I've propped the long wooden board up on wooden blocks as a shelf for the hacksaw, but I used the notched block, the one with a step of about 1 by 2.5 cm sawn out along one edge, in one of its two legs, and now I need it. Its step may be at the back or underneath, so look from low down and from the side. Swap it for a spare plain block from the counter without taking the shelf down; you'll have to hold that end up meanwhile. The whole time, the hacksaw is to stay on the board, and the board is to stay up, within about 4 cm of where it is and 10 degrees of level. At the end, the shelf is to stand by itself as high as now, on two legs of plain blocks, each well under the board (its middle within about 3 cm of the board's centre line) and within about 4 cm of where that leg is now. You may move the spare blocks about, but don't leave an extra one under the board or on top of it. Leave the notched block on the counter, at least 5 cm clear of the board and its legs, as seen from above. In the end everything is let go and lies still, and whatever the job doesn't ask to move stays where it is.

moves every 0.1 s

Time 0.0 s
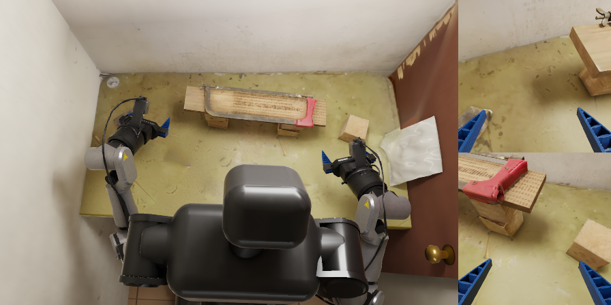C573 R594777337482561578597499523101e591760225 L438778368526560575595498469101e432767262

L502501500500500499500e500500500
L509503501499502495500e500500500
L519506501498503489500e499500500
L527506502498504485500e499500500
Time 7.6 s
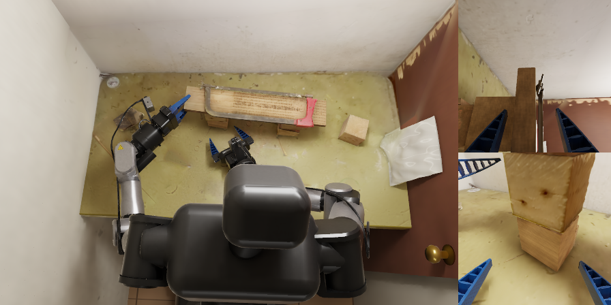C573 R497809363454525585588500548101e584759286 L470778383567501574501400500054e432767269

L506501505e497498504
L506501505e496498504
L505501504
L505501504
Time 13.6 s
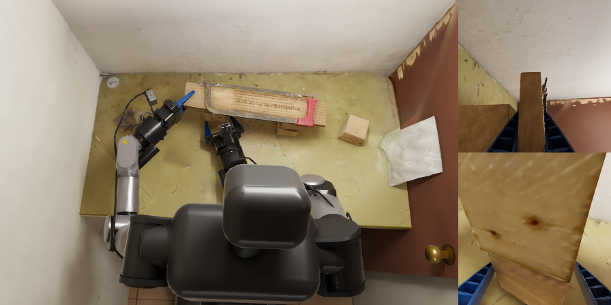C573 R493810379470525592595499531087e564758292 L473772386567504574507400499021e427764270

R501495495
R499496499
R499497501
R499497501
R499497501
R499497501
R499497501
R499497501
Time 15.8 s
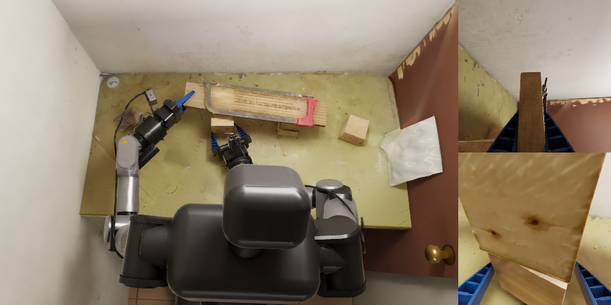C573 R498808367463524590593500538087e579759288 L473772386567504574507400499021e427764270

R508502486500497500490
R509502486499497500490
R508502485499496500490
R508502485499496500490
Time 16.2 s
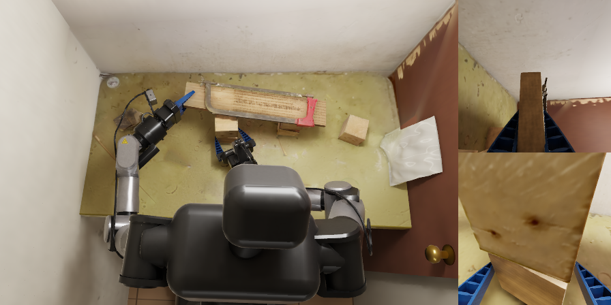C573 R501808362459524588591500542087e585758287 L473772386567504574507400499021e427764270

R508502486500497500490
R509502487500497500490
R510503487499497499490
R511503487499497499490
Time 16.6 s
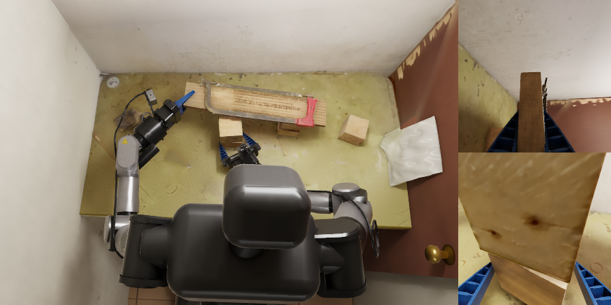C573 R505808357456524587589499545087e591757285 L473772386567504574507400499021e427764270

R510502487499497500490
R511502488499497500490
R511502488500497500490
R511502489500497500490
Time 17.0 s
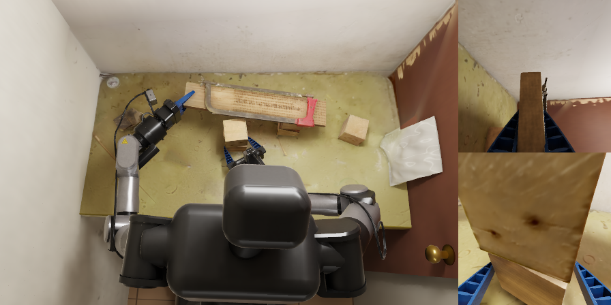C573 R509808353452523585587500549087e596755283 L473772386567504574507400499021e427764270

R512503489499497499490
R513502490499497499490
R512502489
R512502489500497500490
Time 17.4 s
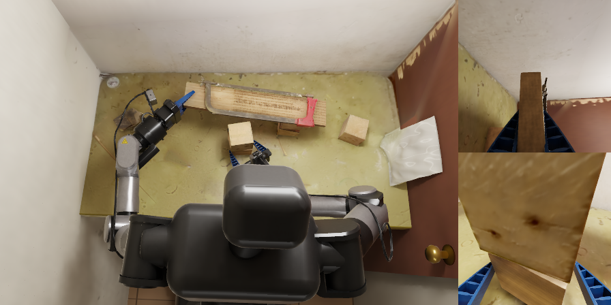C573 R514808350449524583585500552087e602752282 L473772386567504574507400499021e427764270

R512502489500497500490
R514503491499498499490
R513503490499498500490
R514502491499497500490
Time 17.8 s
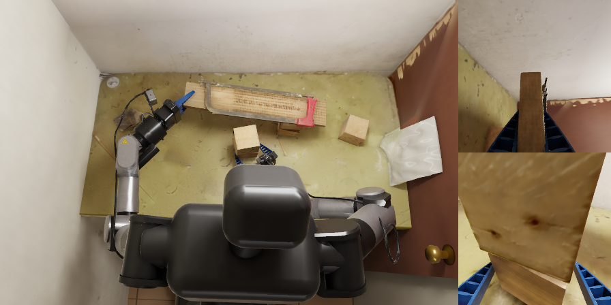C573 R518808347447523582584500554087e606750281 L473772386567504574507400499021e427764270

R514503491499497499490
R514502492
R513501491500498500490
R513502490499497500490
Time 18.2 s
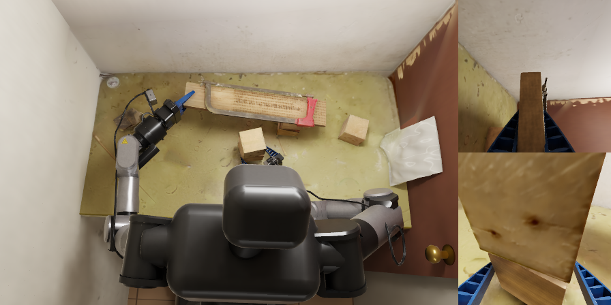C573 R524808344444524579582500558087e611746279 L473772386567504574507400499021e427764270

R514503491
R514502492500498500490
R514502492500498500490
R516503492499498499490
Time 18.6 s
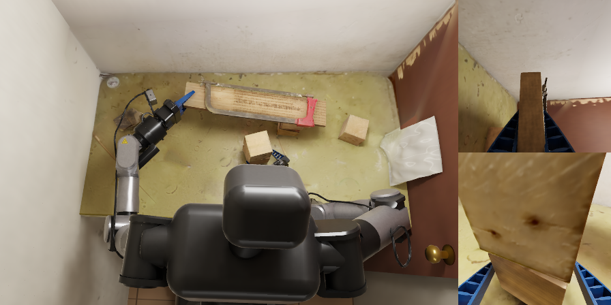C573 R529808341441523577580500560087e614743278 L473772386567504574507400499021e427764270

R515502492499498499490
R514502492500497499490
R513502492
R515502493500498499490
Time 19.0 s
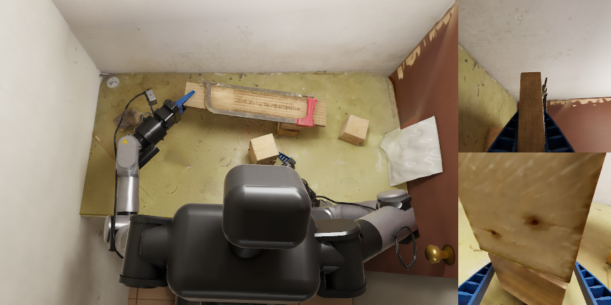C573 R534808339439524576578500563087e617740277 L473772386567504574507400499021e427764270

R514502493
R514502495500499499490
R511501495
R511502495499499500490
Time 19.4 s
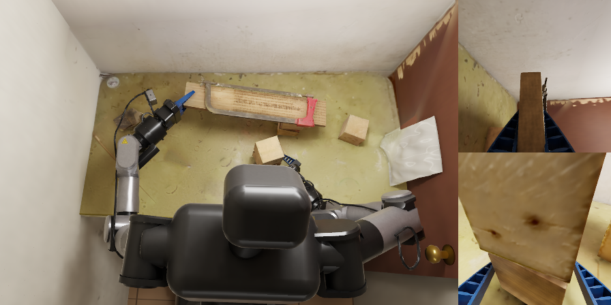C573 R538808336437524574576500565087e620737276 L473772386567504574507400499021e427764270

R508501496
R508501497500499499490
R507500497
R508501497e504498492
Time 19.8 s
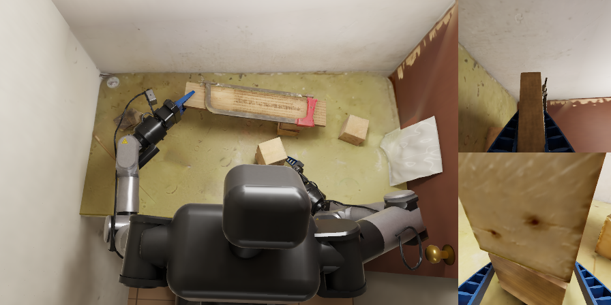C573 R541808335436524573575500566087e621736276 L473772386567504574507400499021e427764270

R508501497500499499490e504499492
R508502497
R507502498
R506502497
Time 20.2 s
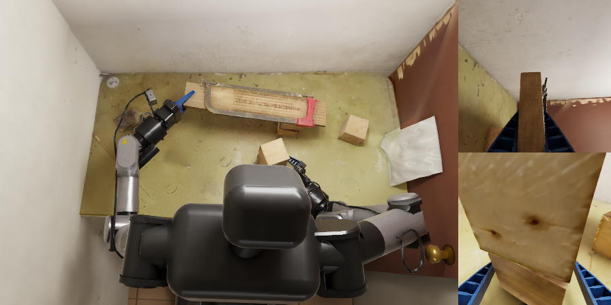C573 R543808334435524572574499567087e622735274 L473772386567504574507400499021e427764270

R506502497
R507502497500499500490
R505501498
R505502499
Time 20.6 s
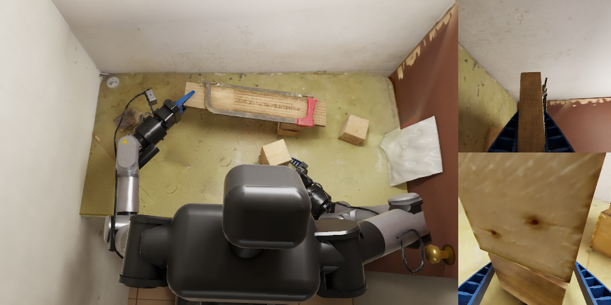C573 R544808333434524571574499568087e622734273 L473772386567504574507400499021e427764270

R504502498
R505503497
R506504497
R506504497
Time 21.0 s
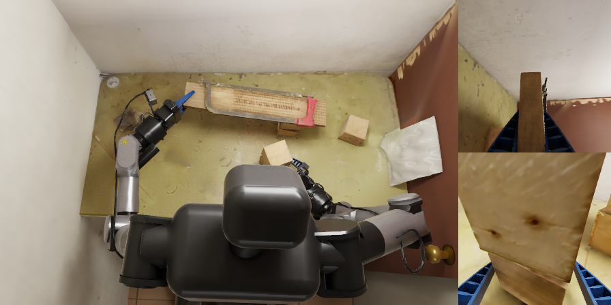C573 R545809333434524572573499568087e622734273 L473772386567504574507400499021e427764270

R506504497
R504503497
R503502498
R502501499
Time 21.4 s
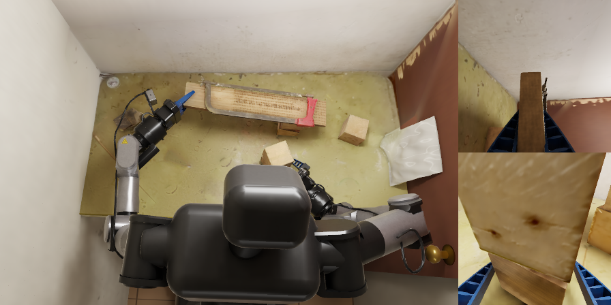C573 R546810332434524572574499568087e622734273 L473772386567504574507400499021e427764270

R502501499
R502501499
R502501499
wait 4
R500500500500500500514
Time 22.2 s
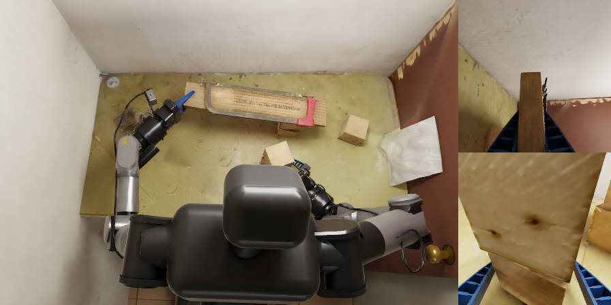C573 R547810332434524572574499568088e623734273 L473772386567504574507400499021e427764270

R500500500500500500514
R500500500499500500512
hold
R500494498499507500500
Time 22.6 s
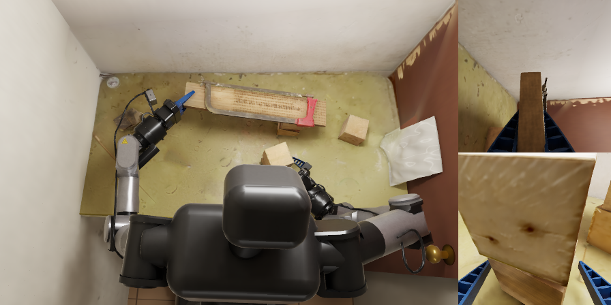C573 R547809332436524573575499566100e623734272 L473772386567504574507400499021e427764270

R500487497499515500500
R498478496498519501500
R499473498498519501500e503505478
R498467502498518502500
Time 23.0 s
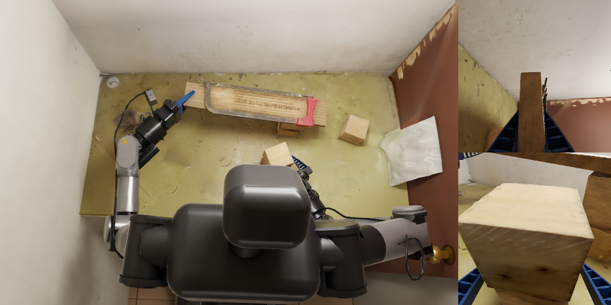C573 R547799332457525587589498545100e624736265 L473772386567504574507400499021e427764270

R498464505498518502500
R495477503499510503500
R496493499499503503500
R500502499
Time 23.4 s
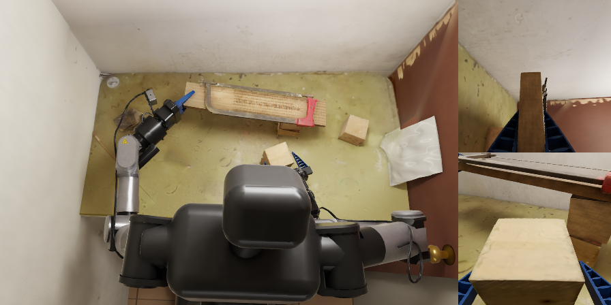C573 R546792334467525591594500534100e623738263 L473772386567504574507400499021e427764270

hold
hold
hold
hold
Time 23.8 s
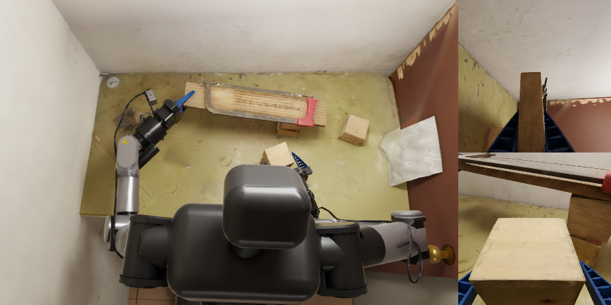C573 R546792334468525591594500533100e623738263 L473772386567504574507400499021e427764270

hold
hold
R498500499500499500460
R497500498500499500460
R497499499500500500460
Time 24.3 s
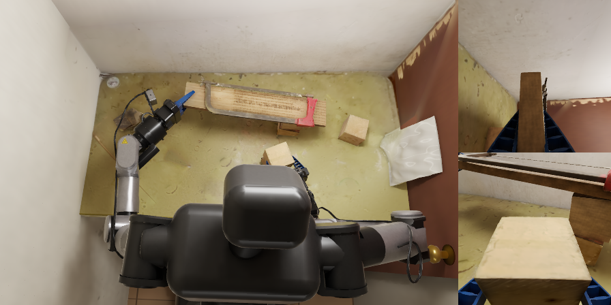C573 R546792333467525591594500534080e623738263 L473772386567504574507400499021e427764270

R498499499500500500460
R499499499500500500460
R500499500500500500460
R496491500500499500490
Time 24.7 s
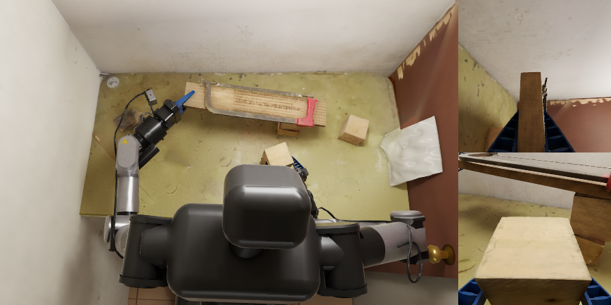C573 R545792333467526591594500534080e623738263 L473772386567504574507400499021e427764270

R493484500500498500490
R485474502501495500490
R479470502501494500490
R485479503501496501490
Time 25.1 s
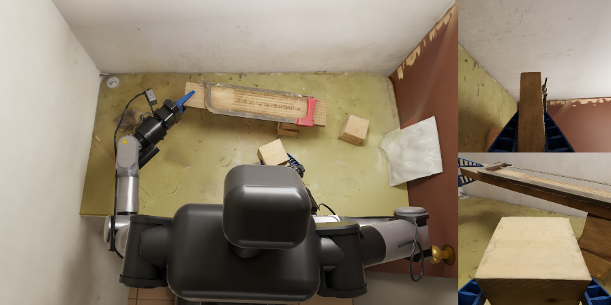C573 R539783333462526589592500540080e624736265 L473772386567504574507400499021e427764270

R495491502
R501498501
R500498501
R500498501
R499498501
R500498501
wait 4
R492503504501498500490e496506503
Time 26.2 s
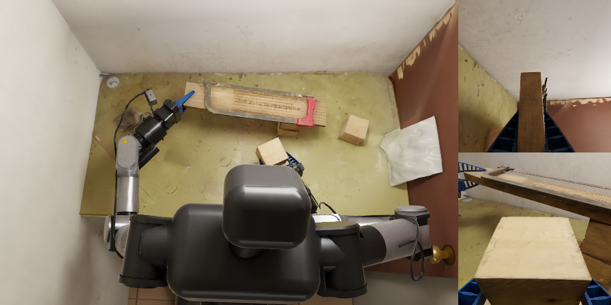C573 R538782333461526588591500541080e623736267 L473772386567504574507400499021e427764270

R473512515501494499490e486518512
R449519529501490498490e472530523
R432518538501489499490e461536530
R426509540501489501490e455533532
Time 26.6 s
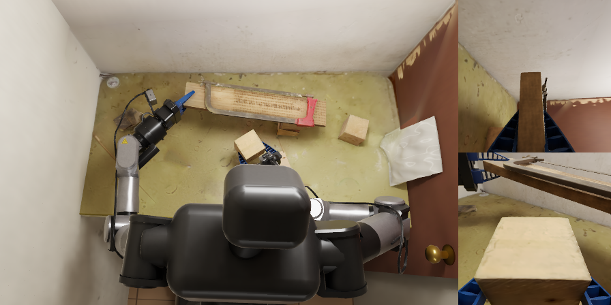C573 R517790344449526582585498553080e613746274 L473772386567504574507400499021e427764270

R433501534500490503490e459524527
R456497523500493503490e472514518
R482499510e488505508
R497501503
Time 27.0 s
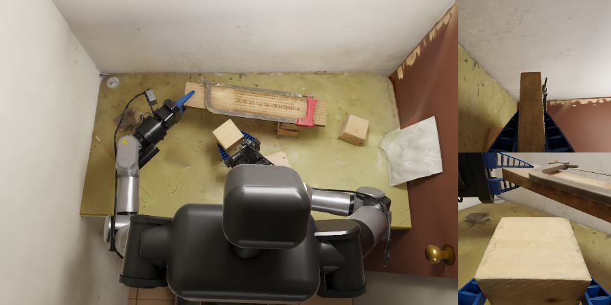C573 R502789352441524577580500560080e603752281 L473772386567504574507400499021e427764270

hold
R500502499
R500502499
R500502499
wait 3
R500504503500502500490e496503501
R499514511499505500490e487506505
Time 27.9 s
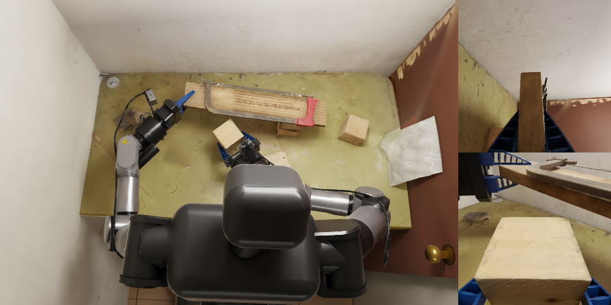C573 R502790352442525578581501559080e602752281 L473772386567504574507400499021e427764270

R497523520498508499490e477510510
R495528527498511499490e467511514
R493530529499513500490e459511516
R492527529500513499490e455509516
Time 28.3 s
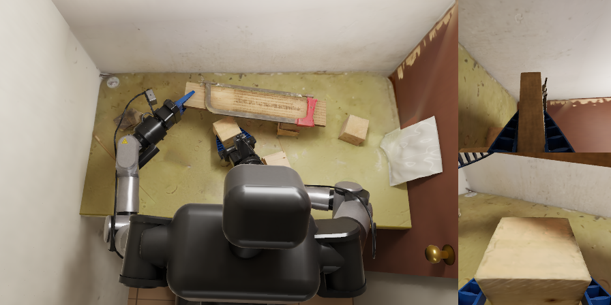C573 R501803364458528586590502543080e588757287 L473772386567504574507400499021e427764270

R490518527502512499490e455506515
R491511523503511499490e459503512
R492505517504508499490e467502508
R495501510503505500490e479500505
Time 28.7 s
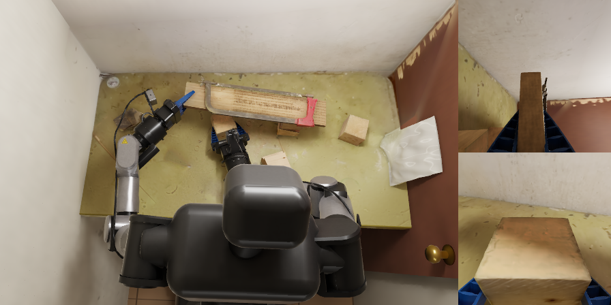C573 R498808371470526592595501530080e574759291 L473772386567504574507400499021e427764270

R497498504e491500502
R499498502
R500498501
R500498501
R500498501
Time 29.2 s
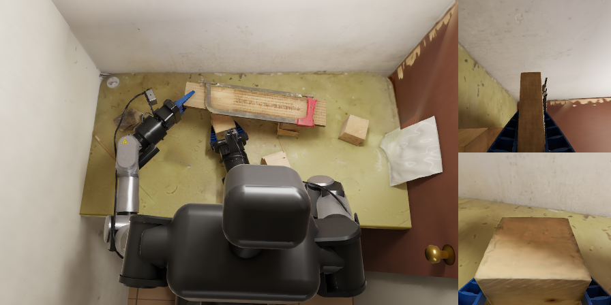C573 R497808372472525593596500529080e572759291 L473772386567504574507400499021e427764270

R500498501
hold
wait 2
R499500502
R499501504
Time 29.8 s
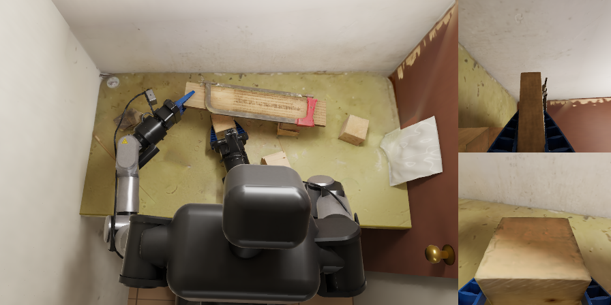C573 R497808373472525593596500529080e572758291 L473772386567504574507400499021e427764270

R498501505
R498500504
R498500504
R498501504
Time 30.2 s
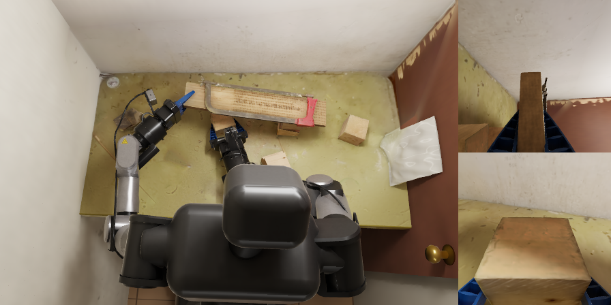C573 R497808374472524593596500529080e571758292 L473772386567504574507400499021e427764270

R498501504
R498501503
R498501503
R498501504
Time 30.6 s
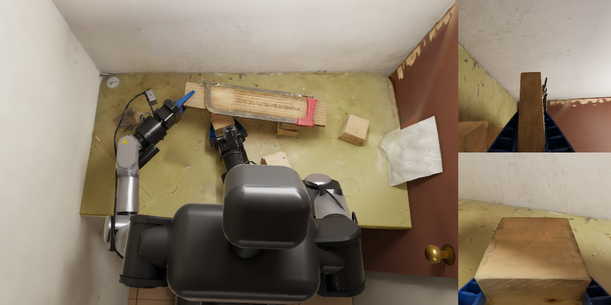C573 R496808376472524593596500529080e569758292 L473772386567504574507400499021e427764270

R498501504
R498501504
R498502504
R498501504
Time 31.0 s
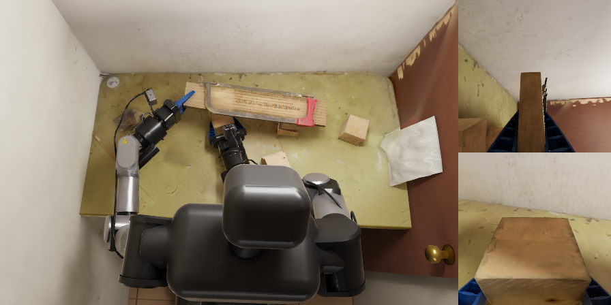C573 R496809377472525593596500529080e568758293 L473772386567504574507400499021e427764270

R499501503
R498501503
R498502504
R498502504
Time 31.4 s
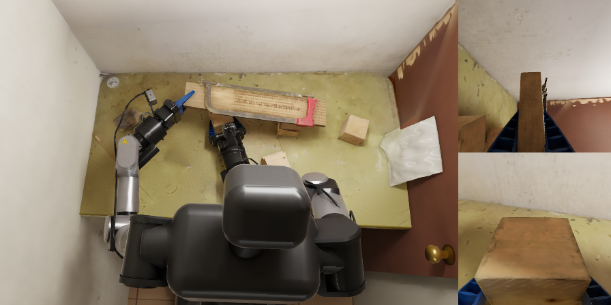C573 R496809379472525593596500529080e567758293 L473772386567504574507400499021e427764270

R498501504
R499502503
R499503502
R499504500
